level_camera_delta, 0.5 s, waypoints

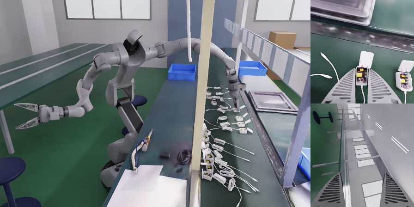R -754 556 1138, -78 -18 -60, 6 -98 21, 119. L 676 780 1745, 27 96 1, 4 0 -100, 35. Base. Head 32 44. Camera 822, 0 39 92, 100 0 0

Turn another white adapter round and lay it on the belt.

R500500500 L502506500500500500494 B500500500
